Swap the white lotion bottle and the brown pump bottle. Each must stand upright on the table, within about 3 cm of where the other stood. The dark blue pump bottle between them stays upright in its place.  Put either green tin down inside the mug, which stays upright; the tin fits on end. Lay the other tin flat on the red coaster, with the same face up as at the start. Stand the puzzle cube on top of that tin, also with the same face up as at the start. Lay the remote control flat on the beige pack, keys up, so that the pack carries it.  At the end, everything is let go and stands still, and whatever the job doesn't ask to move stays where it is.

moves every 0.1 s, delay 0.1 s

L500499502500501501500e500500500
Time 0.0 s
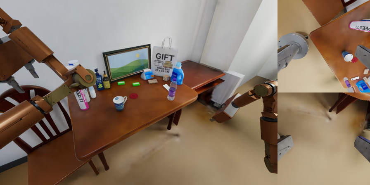C537 R612629363499592539576475560084e644631297 L389563348499599511494489599084e438558346 E500537

L499497506499503502500e499500500
L498492512497507504500e498498501
L499489518495511506500e498498501
L500487524494514508500e498498501
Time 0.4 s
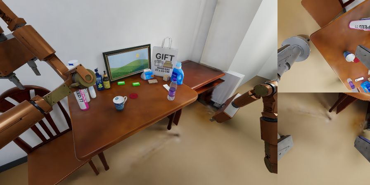C537 R612629363499592539576475560084e644631297 L389560352495600508503492600084e438558346 E500537

L502486530493517509500e497497501
L505486534491520509500e497496502
L508488536490521509500e496496502
L511492537488522508500e496496502
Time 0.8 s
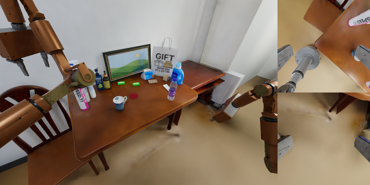C537 R612629363499592539576475560084e644631297 L391554365483598500530506595084e437557346 E500537

L515497537486523507500e496496502
L518501535485523507500e496496502
L520506531484522506500e497497501
L521512527483521505500e497496502
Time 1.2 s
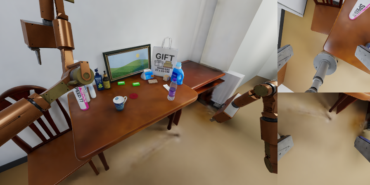C537 R612629363499592539576475560084e644631297 L398554381470594487559529576084e435555347 E500537

L521516523482519504500e496496502
L519518518482517502500e496496502
L517519513483516501500e497496501
L515519508484513501500e497497501
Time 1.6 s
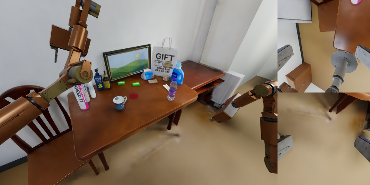C537 R612629363499592539576475560084e644631297 L408562390458586472575550542084e434553348 E500537

L513517505486510501500e497497501
L510514502489508501500e498498501
L506511500492506500500e499500500
L503507500495503500500e499500500
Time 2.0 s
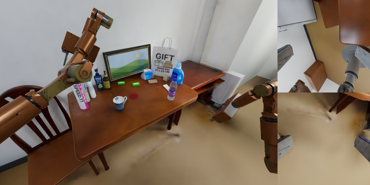C537 R612629363499592539576475560084e644631297 L413568391453580463579557523084e433552348 E500537

L501502500e499499500
hold
hold
hold
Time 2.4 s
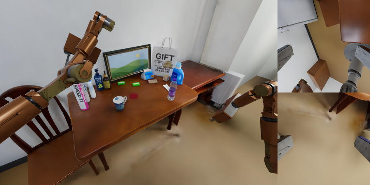C537 R612629363499592539576475560084e644631297 L413569391453579462579557521084e433552348 E500537

hold
L499500502e500499500
L500499506501502500500e499496500
L501496511502505500500e499492500
L501495516503507501500e499487500
L502494522504508501500e498482500
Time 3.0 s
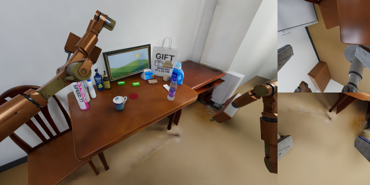C537 R612629363499592539576475560084e644631297 L413568395451580466580557518084e433549348 E500537

L503493526504509501500e498476500
L504491528505511500500e497472499
L506491530506512500500e497472498
L507492531506513500500e496466497
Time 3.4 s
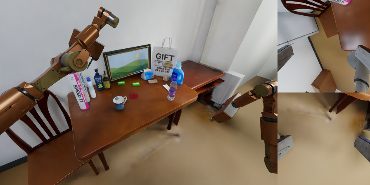C537 R612629363499592539576475560084e644631297 L415565408445581481582557509084e431537348 E500537

L509492530505513499500e495463496
L510494528505512498500e495461495
L513493526506513497500e494461493
L513495522505512496500e492461491
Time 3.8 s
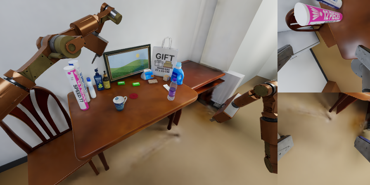C537 R612629363499592539576475560084e644631297 L419563420445583499583555497084e429521345 E500537

L513498517504512494500e489461491
L512501513504511493500e490454485
L511501506504509493500e491455482
L510503501504508492500e490458481
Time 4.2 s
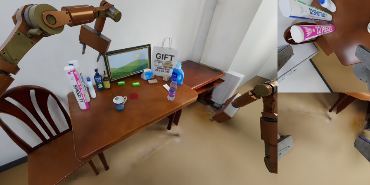C537 R612629363499592539576475560084e644631297 L425565426454588512587547486084e426504339 E500537

L509505496504507491500e489458479
L507505491503505490500e489461478
L506506486503504490500e489463477
L504507483503502489500e488464476
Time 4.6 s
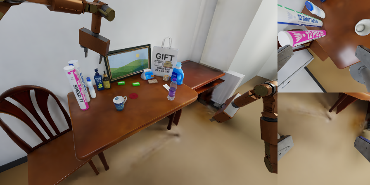C537 R612629363499592539576475560084e644631297 L428568422469593519592535480084e421488330 E500537

L503507479503501489500e488467475
L501507477503500489500e488469475
L501506477503499489500e488473475
L499505475503498490500e488475476
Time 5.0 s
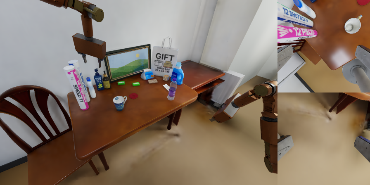C537 R612629363499592539576475560084e644631297 L429573413484596523596520481084e416475320 E500537

L498504475503497491500e488477476
L497504476502497491500e489480478
L497503479502497492500e491484481
L497502481502497493500e491485482
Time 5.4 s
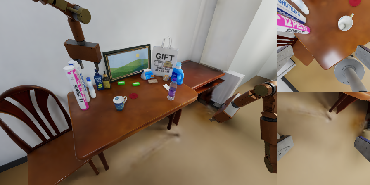C537 R612629363499592539576475560084e644631297 L428575402496597526599508486084e412466311 E500537

L497502484502497494500e493488485
L497502486502497495500e494491487
L498500490501498497500e495493491
L499500495e497497495
